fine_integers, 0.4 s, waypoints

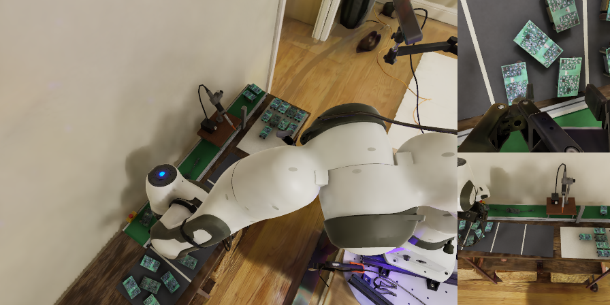R 592 336 95, 2 17 -99, 24 96 17, 59. Camera 311 430 993, 27 -43 -86, -85 -53 0
59242,33646,9460,-3885,-31048,-2634,5914

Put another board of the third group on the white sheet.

60871,36334,7619,-4120,-31187,-2202,5906
